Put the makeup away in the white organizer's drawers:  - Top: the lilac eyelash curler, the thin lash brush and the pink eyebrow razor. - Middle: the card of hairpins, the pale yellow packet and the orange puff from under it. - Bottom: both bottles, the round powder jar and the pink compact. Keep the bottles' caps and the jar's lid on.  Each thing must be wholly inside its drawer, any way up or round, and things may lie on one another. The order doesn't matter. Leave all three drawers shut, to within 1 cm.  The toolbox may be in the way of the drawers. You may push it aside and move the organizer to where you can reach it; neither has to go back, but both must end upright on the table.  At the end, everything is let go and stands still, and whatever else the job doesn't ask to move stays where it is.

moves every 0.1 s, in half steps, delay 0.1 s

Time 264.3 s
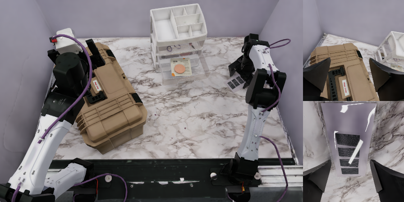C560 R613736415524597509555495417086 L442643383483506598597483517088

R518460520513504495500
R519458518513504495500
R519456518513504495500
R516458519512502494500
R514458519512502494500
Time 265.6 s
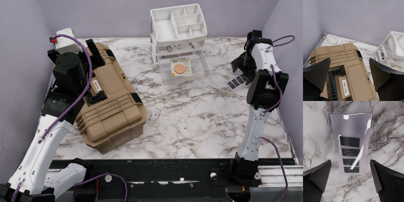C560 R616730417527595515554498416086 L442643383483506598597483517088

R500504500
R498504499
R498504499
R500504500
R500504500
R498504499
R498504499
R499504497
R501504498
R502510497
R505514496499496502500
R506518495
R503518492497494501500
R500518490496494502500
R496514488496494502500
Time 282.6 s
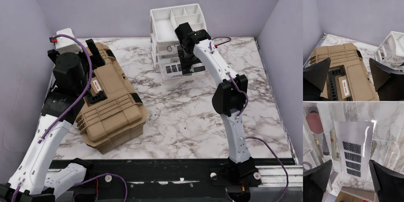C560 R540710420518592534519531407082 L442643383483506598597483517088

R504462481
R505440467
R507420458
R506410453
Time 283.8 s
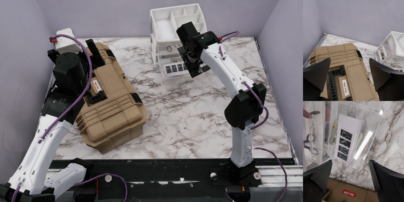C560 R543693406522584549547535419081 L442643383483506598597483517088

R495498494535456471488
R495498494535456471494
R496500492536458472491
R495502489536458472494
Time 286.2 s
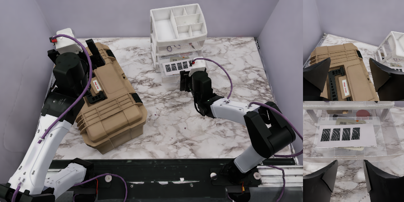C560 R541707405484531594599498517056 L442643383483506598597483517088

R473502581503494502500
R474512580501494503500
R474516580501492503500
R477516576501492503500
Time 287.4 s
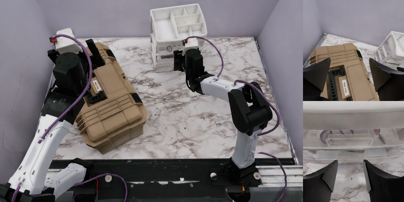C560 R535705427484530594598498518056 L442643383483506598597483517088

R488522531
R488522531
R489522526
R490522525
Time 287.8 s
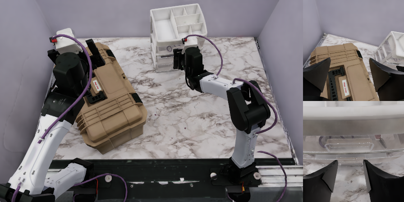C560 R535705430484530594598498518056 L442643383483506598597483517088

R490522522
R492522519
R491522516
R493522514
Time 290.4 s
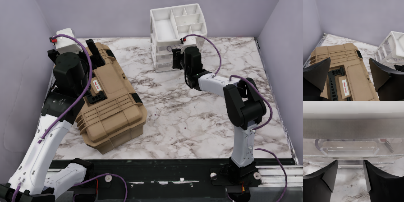C560 R534708433481530593598499520056 L442643383483506598597483517088

hold
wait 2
R502500489
R505500482
R508500464
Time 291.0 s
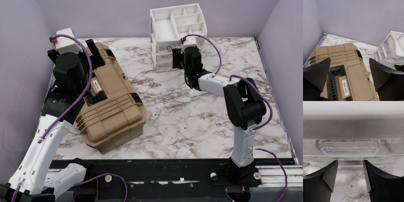C560 R534708433481530594598499520056 L442643383483506598597483517088

R514500449
R519482416496500499525
R522460394494500498525
R523446375494500498524
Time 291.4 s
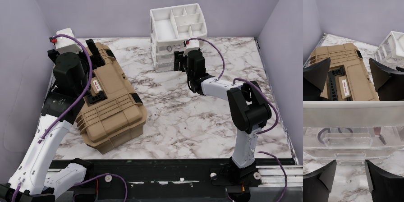C560 R537705426481527594598499520071 L442643383483506598597483517088

R517440369492500497508
R512482401486502495505
R510530436478502492500
R507572466474504489500
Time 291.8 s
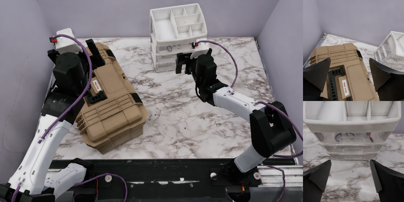C560 R539684411479516597598501521086 L442643383483506598597483517088

R506594473469502488500
R504586476471502490500
R501580477474500492500
R502572480477500491500
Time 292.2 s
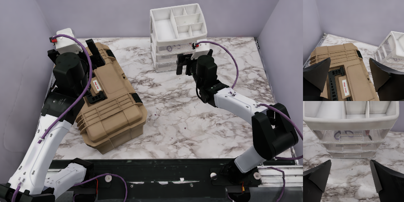C560 R540689410481521596598500520086 L442643383483506598597483517088

R500558483480500494500
R500534490488500496500
R501510496
hold
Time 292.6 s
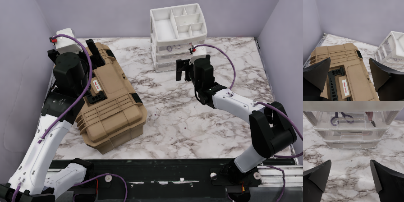C560 R539697408481530593598499520086 L442643383483506598597483517088

R499494502
R501492503
R501492503
R501492503
R501492503
R501492503
R499494502
R499492502
R499492502
R499494502
R501494503
R501494503
R501494503
R499494502
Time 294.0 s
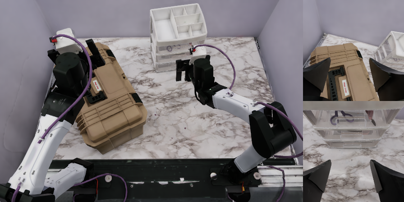C560 R539697408481531593598499520086 L442643383483506598597483517088

R500494500
R500496500
hold
hold
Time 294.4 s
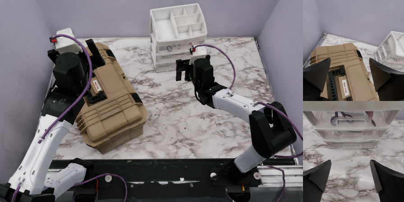C560 R539697408481530593598499520086 L442643383483506598597483517088

hold
hold
hold
hold
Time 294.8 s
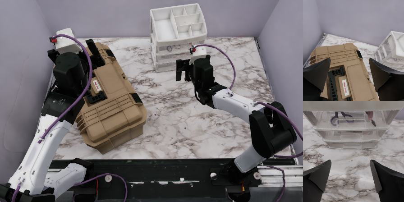C560 R539697408481530593598499520086 L442643383483506598597483517088

hold
hold
hold
hold
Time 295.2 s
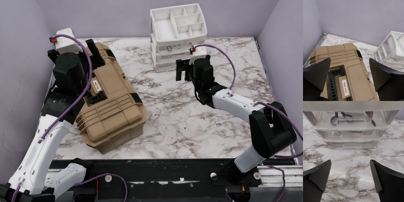C560 R539697408481530593598499520086 L442643383483506598597483517088

hold
hold
hold
hold
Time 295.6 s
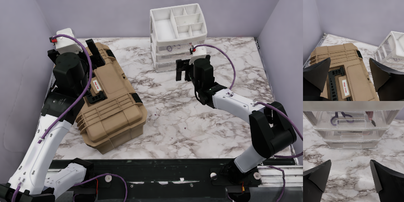C560 R539697408481530593598499520086 L442643383483506598597483517088

done
